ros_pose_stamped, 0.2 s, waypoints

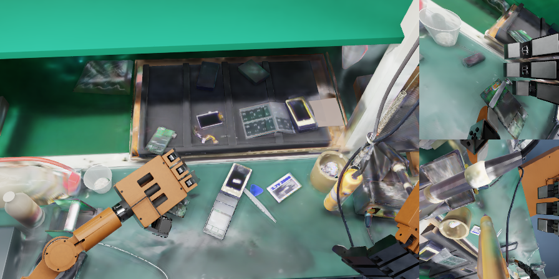R 323 -431 125, 56 2 -83, 1 -100 -2, 114, tips -129 -30 147, -227 -163 111, -204 -195 108, -175 -220 96. L 448 115 41, 13 36 -92, 99 -9 11, 43, tips -132 58 130, -149 119 120, -112 135 125, -86 158 115. Camera 66 14 938, 54 -3 -84, -6 -100 0
right_pose: {position: {x: 0.3225, y: -0.4307, z: 0.1254}, orientation: {x: -0.956, y: -0.004, z: -0.293, w: 0.010}}
right_gripper: {position: 0.1140}
right_thumb: {thumb_x: -0.1290, thumb_y: -0.0300, thumb_z: 0.1474}
right_index: {index_x: -0.2270, index_y: -0.1626, index_z: 0.1105}
right_middle: {middle_x: -0.2037, middle_y: -0.1948, middle_z: 0.1081}
right_ring: {ring_x: -0.1753, ring_y: -0.2205, ring_z: 0.0959}
left_pose: {position: {x: 0.4483, y: 0.1151, z: 0.0411}, orientation: {x: -0.719, y: -0.667, z: -0.175, w: 0.088}}
left_gripper: {position: 0.0425}
left_thumb: {thumb_x: -0.1323, thumb_y: 0.0581, thumb_z: 0.1304}
left_index: {index_x: -0.1494, index_y: 0.1192, index_z: 0.1195}
left_middle: {middle_x: -0.1121, middle_y: 0.1351, middle_z: 0.1252}
left_ring: {ring_x: -0.0862, ring_y: 0.1581, ring_z: 0.1149}

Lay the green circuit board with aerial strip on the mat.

right_pose: {position: {x: 0.3221, y: -0.4306, z: 0.1252}, orientation: {x: -0.956, y: -0.004, z: -0.292, w: 0.010}}
right_index: {index_x: -0.2266, index_y: -0.1623, index_z: 0.1109}
right_middle: {middle_x: -0.2028, middle_y: -0.1943, middle_z: 0.1088}
right_ring: {ring_x: -0.1750, ring_y: -0.2203, ring_z: 0.0962}
left_pose: {position: {x: 0.4450, y: 0.1178, z: 0.0206}, orientation: {x: -0.723, y: -0.665, z: -0.168, w: 0.090}}
left_gripper: {position: 0.0419}
left_thumb: {thumb_x: -0.1327, thumb_y: 0.0578, thumb_z: 0.1305}
left_index: {index_x: -0.1504, index_y: 0.1202, index_z: 0.1197}
left_middle: {middle_x: -0.1124, middle_y: 0.1354, middle_z: 0.1252}
left_ring: {ring_x: -0.0867, ring_y: 0.1587, ring_z: 0.1150}
